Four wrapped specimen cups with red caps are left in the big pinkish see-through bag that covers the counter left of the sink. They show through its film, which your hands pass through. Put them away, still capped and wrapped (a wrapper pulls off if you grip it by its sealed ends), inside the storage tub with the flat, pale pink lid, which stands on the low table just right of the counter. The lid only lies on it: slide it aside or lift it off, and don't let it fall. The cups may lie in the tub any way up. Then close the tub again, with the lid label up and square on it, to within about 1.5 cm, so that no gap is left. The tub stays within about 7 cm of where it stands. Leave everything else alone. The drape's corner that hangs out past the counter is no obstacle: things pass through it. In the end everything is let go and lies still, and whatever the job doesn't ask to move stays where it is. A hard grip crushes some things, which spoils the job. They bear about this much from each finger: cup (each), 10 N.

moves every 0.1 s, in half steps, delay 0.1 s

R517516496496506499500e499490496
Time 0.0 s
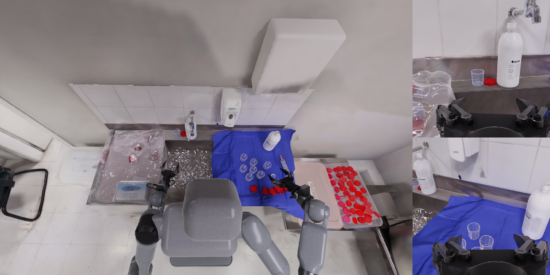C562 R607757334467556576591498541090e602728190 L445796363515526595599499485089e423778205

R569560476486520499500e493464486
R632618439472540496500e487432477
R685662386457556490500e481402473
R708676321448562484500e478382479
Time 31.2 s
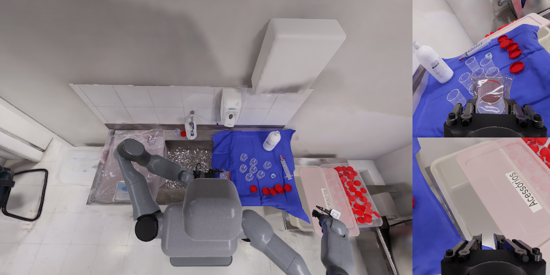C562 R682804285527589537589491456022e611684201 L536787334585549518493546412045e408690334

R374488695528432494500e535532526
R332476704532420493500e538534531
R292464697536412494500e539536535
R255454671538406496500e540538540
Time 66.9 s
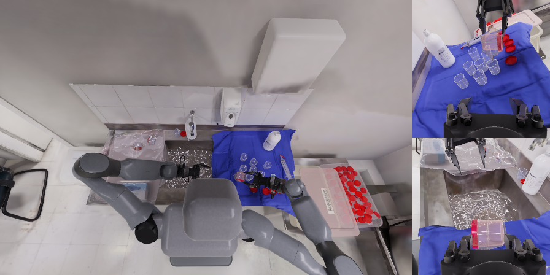C562 R561767326432566532530484594054e623690214 L508768333579560515492534406067e385665304

R564456496477528493500 L435456514492494510500
R564456496479530493500 L437456515492494510500
R565456494479532493500 L436454519493492511500
R563458494481530494500 L439458517494492509500
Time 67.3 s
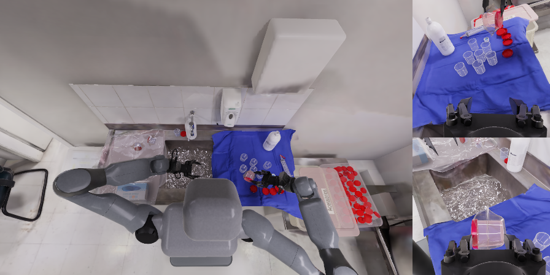C562 R573759325442575533549499587054e618685209 L495759334573567513493526404067e378661287

R559460495483528494500 L443460516494494507500
R552464495487520495500 L447464515497494505500
R548466496493514496500 L452466514499496506500
R529480500497508497500e484466500 L474480508
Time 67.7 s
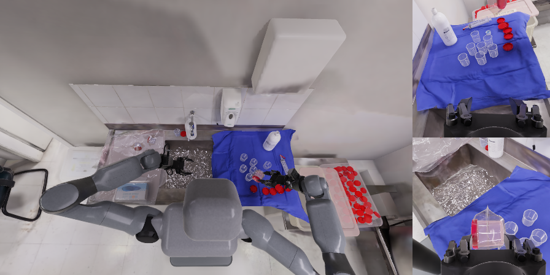C562 R583751323450580533563507578054e614680207 L484752335569571512495522403067e373661275

R512492501e487472501 L490492510
R505502497 L497502503
hold
hold
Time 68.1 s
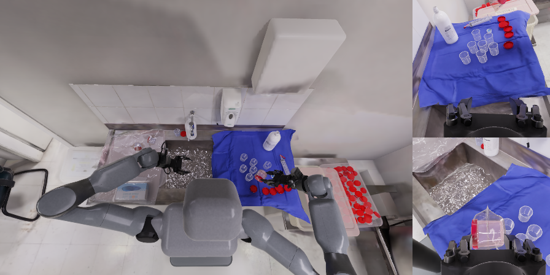C562 R586750323451581533564508576054e613677207 L482750336569572512495522402067e373661272

hold
L495502505498498500500e498502500
L490504518e501502506
L480506536496494501500e503502515
L467510556494492501500e505500524
L457514572493490503500e508500530
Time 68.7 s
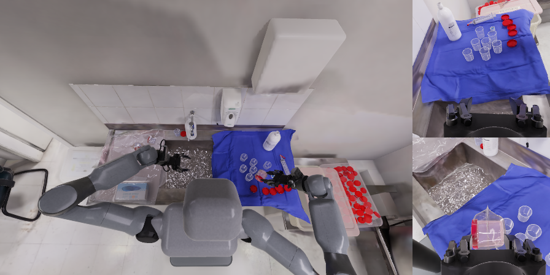C562 R586750323451581533565508576054e613677207 L479751341568572512497519402067e373661275

L442520587493488503500e510502539
L429526597491486504500e512504546
L415536606488484506500e513508552
L404544610490484508500e516512559
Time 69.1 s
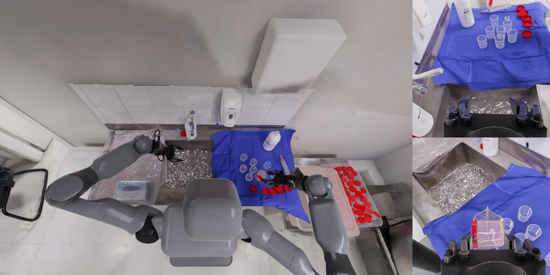C562 R586750323451581533565508576054e613677207 L467755358566574513505513401067e375662282

L393550611490484508500e517518561
L382556607490484510500e517522563
L371562600489484512500e518528566
L363566592489486514500e520534566
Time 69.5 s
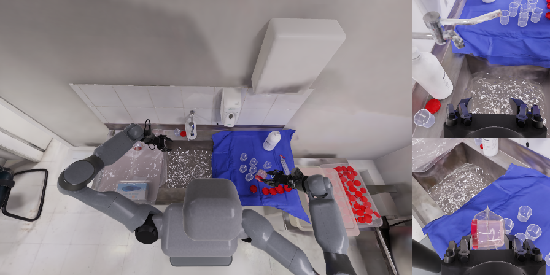C562 R586750323451581533565508576054e613677207 L445766379560579513515505401067e378666295

L357570583490486516500e520540566
L355568572490488518500e521544564
L358566558489490520500e521548562
L360564551489490520500e522554558
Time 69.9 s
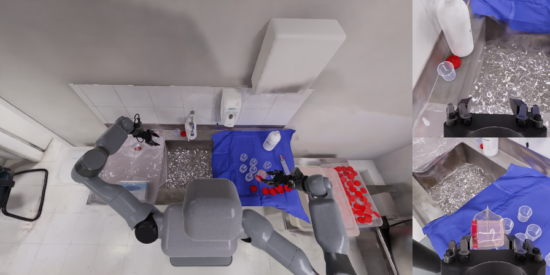C562 R586750323451581533565508576054e613677207 L417780393549586510522499403067e382674308

L368556540490492518500e521556554
L374552531491492521500e522558550
L382546523491494521500e521556544
L393540513492496519500e520558539
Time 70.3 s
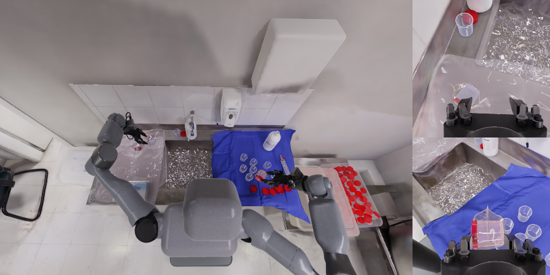C562 R586750323451581533565508576054e613677207 L392791400537593505528495404067e386685318

L404534507492496519500e517556533
L418526502492498517500e517552526
L432522501495500513500e516548522
L445516500495500511500e513542517
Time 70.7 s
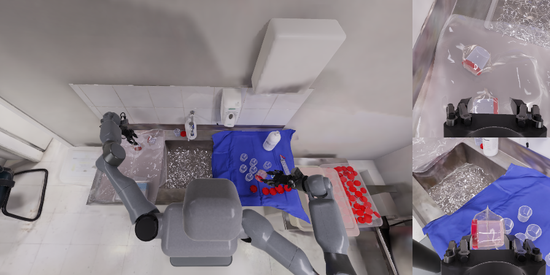C562 R586750323451581533565508576054e613677207 L373798400525597500530492405067e390696325

L458512497495500511500e511536513
L471508500496500507500e508526510
L487504501e507520508
L495504503e503508503
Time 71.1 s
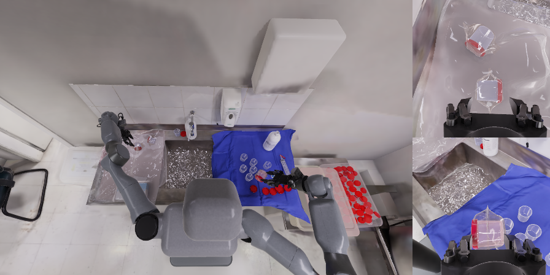C562 R586750323451581533565508576054e613677207 L365800400519598497531491405067e392702327

hold
hold
hold
hold
hold
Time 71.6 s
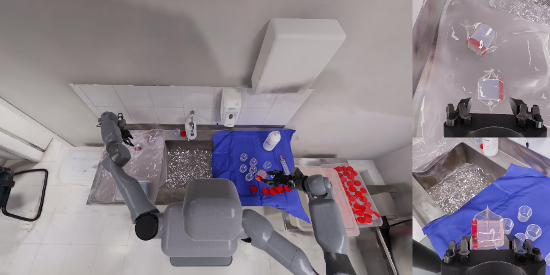C562 R586750323451581533565508576054e613677207 L365800400519598497531491405067e392703327

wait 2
R505500505502502500500e500502500
R520502521505512505500e502506498
R544506541510524512500e505514497
R572514555513536515500e509520498
